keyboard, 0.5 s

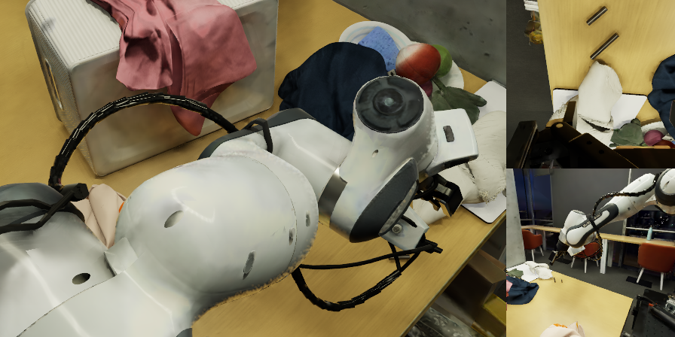R 233 805 638, 28 89 37, -79 -1 62, 88. Camera 947, 0 76 64, 100 0 0

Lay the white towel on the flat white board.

> f1 x1
